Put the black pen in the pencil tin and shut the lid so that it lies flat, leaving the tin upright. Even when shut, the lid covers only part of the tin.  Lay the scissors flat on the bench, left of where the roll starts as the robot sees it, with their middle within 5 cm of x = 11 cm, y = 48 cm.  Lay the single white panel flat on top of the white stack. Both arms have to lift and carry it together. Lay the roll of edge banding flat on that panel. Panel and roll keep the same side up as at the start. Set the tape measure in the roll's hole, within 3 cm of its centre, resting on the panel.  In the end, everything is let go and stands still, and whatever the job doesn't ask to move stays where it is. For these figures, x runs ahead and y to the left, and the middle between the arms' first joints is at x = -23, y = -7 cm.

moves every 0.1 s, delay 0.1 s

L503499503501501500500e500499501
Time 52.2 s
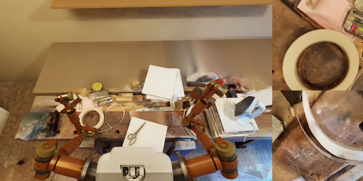C559 R608769382499600501570501428084e585768346 L377770383498597526576485564084e398777338

R501499500 L511496509502505501500e501498502
R502498500 L525491517503510502500e503496505
L539487524505515502500e504494507
L554484527506519502500e506492508
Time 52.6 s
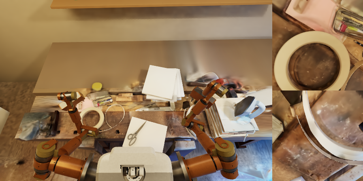C559 R608769382499600501570501428084e585768346 L388766390500595532585483551084e400775340

L568482525506522502500e508491509
L580483519506526503500e509489510
L592486510505528503500e511488510
L598492497503528503500e512487511
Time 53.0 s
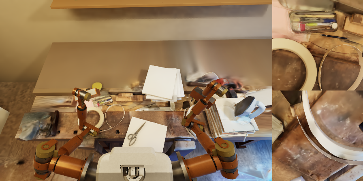C559 R608769382499600501570501428084e585768346 L418759399508592539597483519084e403771344

L601499482501529503500e513487510
L598507468498529504500e514486510
L589516455495528505500e515486509
L577524445493525507500e515486508
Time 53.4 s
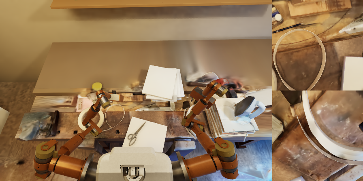C559 R608769382499600501570501428084e585768346 L467761386521593531595489470084e410764348

L563530439492522509500e515486508
L549534437490520509500e514487506
L534535439490516510500e513489505
L521534444491512511500e512490504
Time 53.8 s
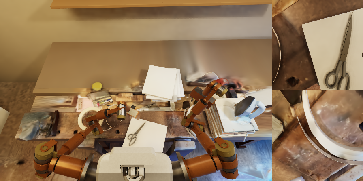C559 R608769382499600501570501428084e585768346 L490775358514598513582496443084e416759351

L511531451492510510500e510491503
L504525461493507509500e507494502
L500518472495504507500e505496501
L499511485497502504500e502498501
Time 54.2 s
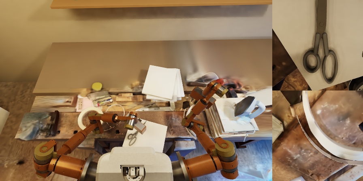C559 R608769382499600501570501428084e585768346 L493785342502600503576500435084e420755352

L498504495e499500500
hold
hold
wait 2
L499506500500499500461
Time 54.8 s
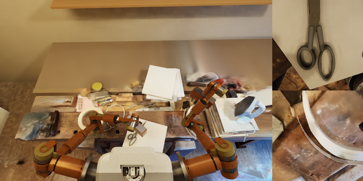C559 R608769382499600501570501428084e585768346 L493787340500600501575501434084e420755353

L499512501500499500461
L499514500499500500482e490495508
L498514500e489491511
L498513501
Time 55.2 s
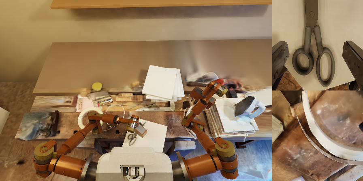C559 R608769382499600501570501428084e585768346 L493792339500600500575500434046e418755353

L499510501
L499511500
L499513500e493493508
L499514500e492491510
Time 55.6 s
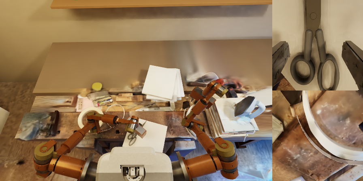C559 R608769382499600501570501428084e585768346 L493798339500600500575500434046e416755354

L499512502501499500500
L499512500
L499511500
L499508500e497494506
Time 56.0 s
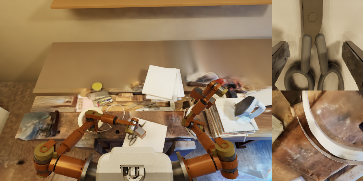C559 R608769382499600501570501428084e585768346 L492802339501600501576500435046e414754356

L499505500e497491508
L500501501500500500460
L500500500500500500460
L500500500500500500475
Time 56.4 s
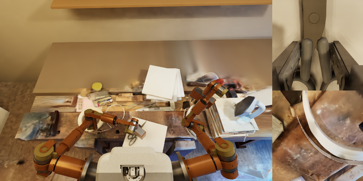C559 R608769382499600501570501428084e585768346 L492804339500600501576500435024e413752358

L500500500500500500477
L500500500500500500477
L500500500500500500477
L500494500
L500488500
L500486500
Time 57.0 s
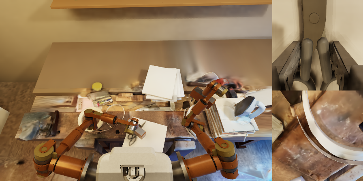C559 R608769382499600501570501428084e585768346 L492802340500600501576500435024e413751358

L500490500e501487509
L500490500e501485510
L500487501
L501486501
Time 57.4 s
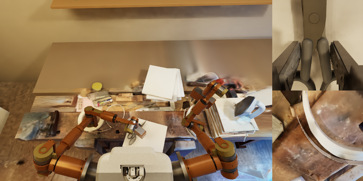C559 R608769382499600501570501428084e585768346 L492798339500600500576500435024e414747361

L500490500
L500496500e500491505
Le500493504
hold
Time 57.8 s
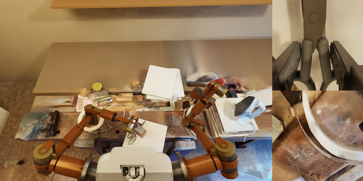C559 R608769382499600501570501428084e585768346 L492794339500600500576500434024e415744362

hold
hold
L500499501e499502499
L501495505500500498490e496505498
L501491510500501495490e491510496
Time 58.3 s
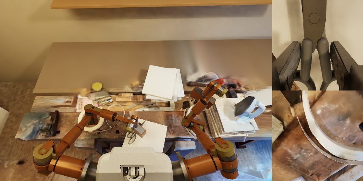C559 R608769382499600501570501428084e585768346 L492793340502600501576499435024e413745362

L499486517500501493490e487516493
L495483523501500492490e483521491
L489482529501499492490e481524488
L482482536502498491490e478527484
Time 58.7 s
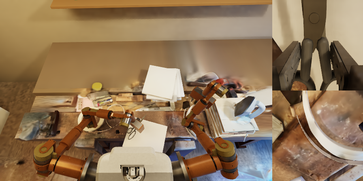C559 R608769382499600501570501428084e585768346 L490786350513599502574491434024e407753358

L472484542503495491490e474530481
L459487545503493493490e473531477
L445492546503491494490e472532473
L431499544502489496490e470532469
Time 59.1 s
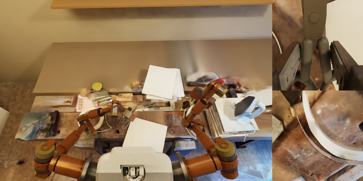C559 R608769382499600501570501428084e585768346 L477780367524597508578486438024e397764351

L417506540501487499490e470531467
L407512531501486501490e470529464
L399518520499485502490e471528461
L393522506497484504490e472525459
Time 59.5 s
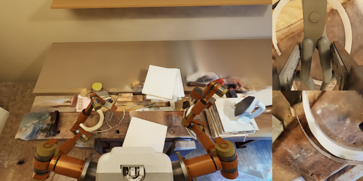C559 R608769382499600501570501428084e585768346 L434783385522596516589487456024e383778334

L391524492496483506490e474522459
L394525480494483506490e476519459
L402523469493485506490e478515461
L411520462493486506490e481512463
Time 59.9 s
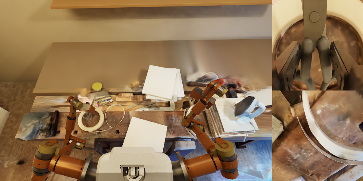C559 R608769382499600501570501428084e585768346 L389793378509599512598493479024e373786318

L423517459492487505490e484510467
L437513459492489504490e487507472
L451509463494491503490e490505476
L466506472496493503490e493504482
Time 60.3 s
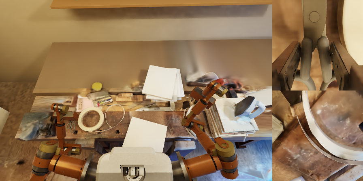C559 R608769382499600501570501428084e585768346 L360799362502600503600498496024e367789306

L481504483497496502490e496502489
L493502493e498501496
L498501498
hold
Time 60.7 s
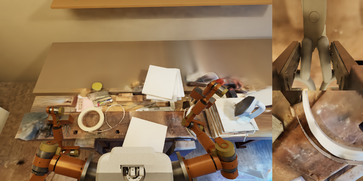C559 R608769382499600501570501428084e585768346 L356800358500600501600500499024e365790302

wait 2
L500506499
L500512500
L500511500
L500511499
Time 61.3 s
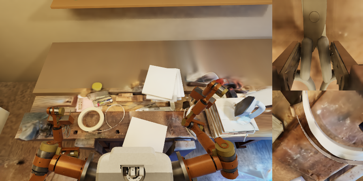C559 R608769382499600501570501428084e585768346 L355803358499600501600501500024e365791300

L500512499
L500511499
L500507499
L500504500
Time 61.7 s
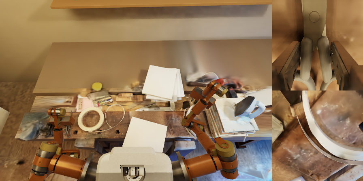C559 R608769382499600501570501428084e585768346 L355807357499600501600501500024e365792297

L500504500
L500503500500500500524
L500501500500500500524
L500500500500500500514
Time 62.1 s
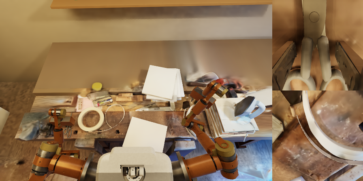C559 R608769382499600501570501428084e585768346 L355808357499600501600501500041e365792296

hold
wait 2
L500494500
L500488500
L500487500
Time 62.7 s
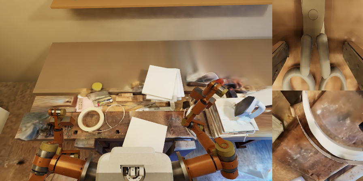C559 R608769382499600501570501428084e585768346 L355806357500600500600500499048e365791297

L500487500
L500486501
L500486501
L500492501
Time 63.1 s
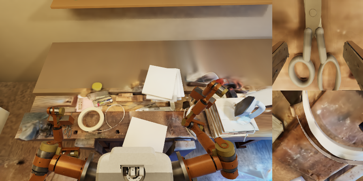C559 R608769382499600501570501428084e585768346 L355800357500600500600500499048e365791301

hold
hold
hold
L500500500500500501500e500500499
L499500502501500505500e500500498
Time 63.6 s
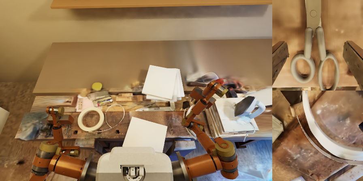C559 R608769382499600501570501428084e585768346 L355800357499600500600501499048e365790302

L499500506502500511500e500500497
L500499509503500515500e499500496
L502496511505501518500e499500495
L505493512507502521500e500500494
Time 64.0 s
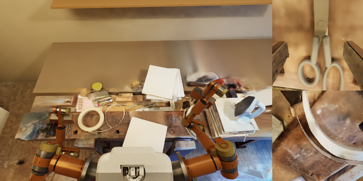C559 R608769382499600501570501428084e585768346 L355799360481598505598519500048e364790301

L509490513510503523500e500500493
L514486515512505522500e501501492
L520482514514507521500e502501492
L527480512516508519500e503501491
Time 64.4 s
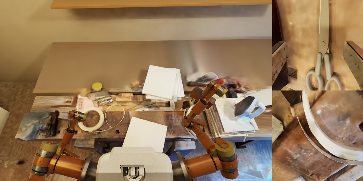C559 R608769382499600501570501428084e585768346 L361792367448582525585553501048e365790298

L532479509517509517500e503501491
L534479506516510514500e503501492
L534480502514510511500e504501493
L531482500512508508500e504501494
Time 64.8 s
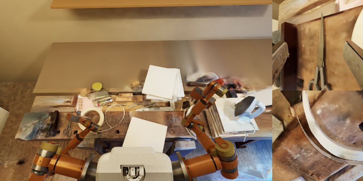C559 R608769382499600501570501428084e585768346 L375783370438560551572570506048e366791295

L524487499509506505500e503501495
L514493499506504503500e500500496
L505497499502502501500e499500497
hold
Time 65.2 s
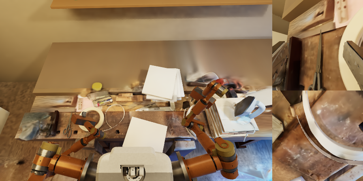C559 R608769382499600501570501428084e585768346 L382779370439552560569572508048e367791293

hold
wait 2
L501500500502501502500e497500496
L503499501505505506500e489499488
L509498501508511511500e480497479
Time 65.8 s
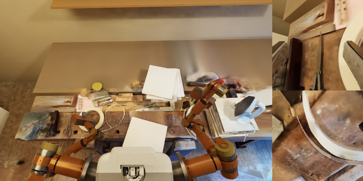C559 R608769382499600501570501428084e585768346 L383779370439547564566574508048e364790290

L517499498511516515500e471494471
L531502490512523518500e466490463
L547508478510530519500e462486458
L560516461508535518500e461481456
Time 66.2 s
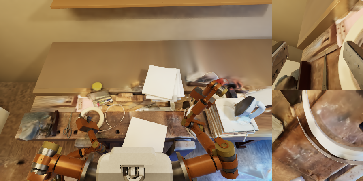C559 R608769382499600501570501428084e585768346 L397779366458520588548588503048e351786276

L570523443505538516500e462477456
L573528425502539513500e465475457
L567528413499538509500e468473462
L555524412496533506500e473475469
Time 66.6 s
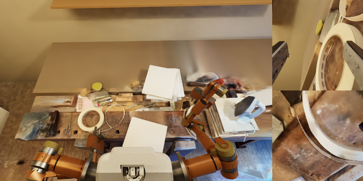C559 R608769382499600501570501428084e585768346 L428789336511511599527595486048e337777260

L539517426496525504500e481480477
L521510453497515502500e489488487
L506504482499505501500e496496495
L501501497
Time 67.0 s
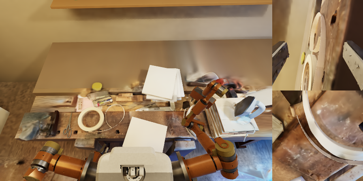C559 R608769382499600501570501428084e585768346 L439794314535516592518596477048e331771252

hold
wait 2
L509501500503504500500e501503505
L531507500509513502500e504509519
L551516498515523505500e508515534
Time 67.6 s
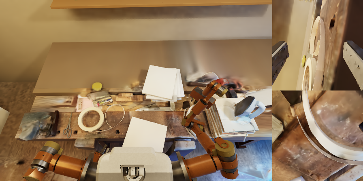C559 R608769382499600501570501428084e585768346 L445796314543511590515597481048e331773257

L557524495517527507500e509516542
L548529495515525509500e509513539
L529522497510517507500e506507527
L510509500504506503500e503503511
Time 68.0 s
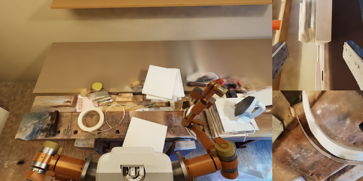C559 R608769382499600501570501428084e585768346 L464806312571500571500600500048e334777269

L502501501
hold
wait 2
R502505498499501497500e499504496
R509516491497502489500e498514483
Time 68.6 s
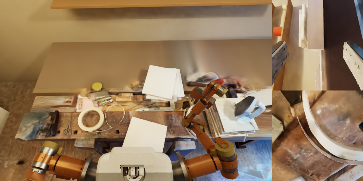C559 R609769382501600501569500428084e585770342 L465807312571500570500600500048e335778271

R518527481495503480500e497526467
R524532471495503471500e496535451
R526531463495501465500e496540436
R524523459495497463500e496538426
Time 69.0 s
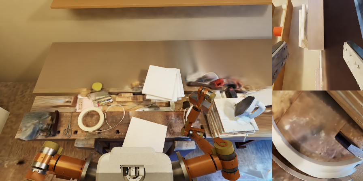C559 R617780373535593494561473426084e584780329 L465807312571500570500600500048e335778271

R518511458497493461500e496533418
R508499461500489463500e495526414
R497490466501486468500e495517417
R488485471501485473500e495509424
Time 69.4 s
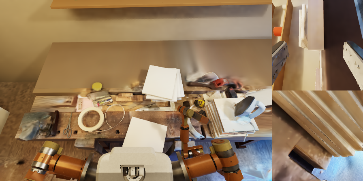C559 R623781355584555503543438434084e581792292 L465807312571500570500600500048e335778271

R483483477502486479500e495503436
R483486484502489486500e496499452
R489491491501494493500e497498472
R496497496501498498500e499499489
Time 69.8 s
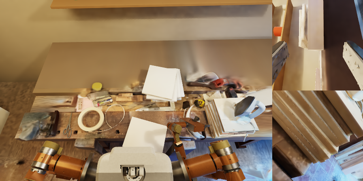C559 R617776348592535518538431439084e580794271 L465807312571500570500600500048e335778271

hold
hold
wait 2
R502499498499499496500e505500494
R505497492498497488500e516501481
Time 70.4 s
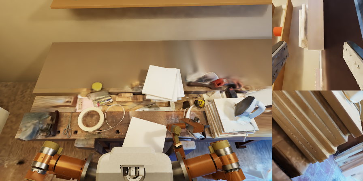C559 R616775347592533520538431439084e581794267 L465807312571500570500600500048e335778271

R506495485496493478500e530499463
R502493479494488470500e542494446
R492494474492482465500e551486435
R477498469490476463500e556475427
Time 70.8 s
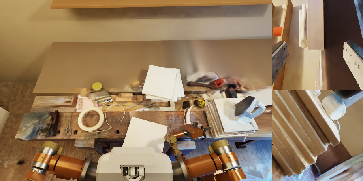C559 R616772339593495536515415449084e597789246 L465807312571500570500600500048e335778271

R462506463489470464500e557464426
R450514455487466469500e555455429
R445519447486466475500e548450438
R448520444487469481500e540451450
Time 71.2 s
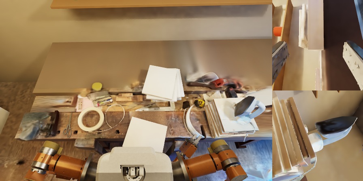C559 R595776321555468577492406467084e618775219 L465807312571500570500600500048e335778271

R459517450489475488500e529459464
R476511466493485494500e517474479
R492504487497495498500e506490492
R499501498
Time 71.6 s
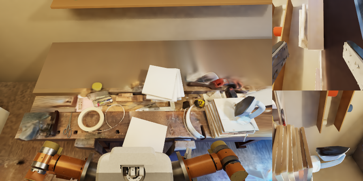C559 R583781306530473591489404475084e627762207 L465807312571500570500600500048e335778271

hold
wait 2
R471519495495492501500e493503500
R404558477483475503500e477509499
R356578453476463505500e465513499
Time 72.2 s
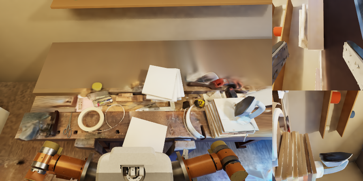C559 R564793302513484598494401485084e624763207 L465807312571500570500600500048e335778271

R412544467486478503500e477508500
R450521477493488502500e487504500
R469513485496492501500e492503500
R491503495
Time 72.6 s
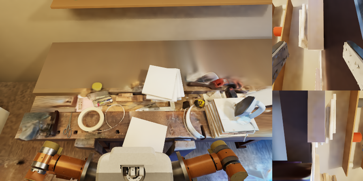C559 R533807289487501599500400501084e616766207 L465807312571500570500600500048e335778271

hold
hold
hold
R500500506500500500465 L504500504
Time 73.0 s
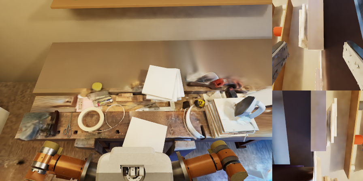C559 R533807290487500599500400500084e615766206 L465807312571500570500600500048e335778271

R499500512500500500465 L508500508
R498500514500500500485e492496494 L510500510
R498500514e490494492 L510500510
R499500507 L506500506
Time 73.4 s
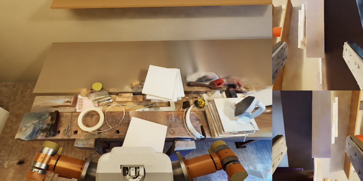C559 R534808295487500599500400500051e614766206 L468807314571500570500600500048e337779272

R499500507 L506500506
R499500511 L508500508
R499500511 L508499508
R498500510e494498497 L507499507
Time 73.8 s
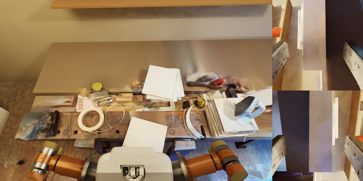C559 R533808298487500599500400500050e613766206 L471807317571500570500600500048e339781274

R498500509e494498496 L506500507
R500500507 L505500506
R500499503500500500460 L503500503500500499460
R500500501500500500460 L501500500500500499460
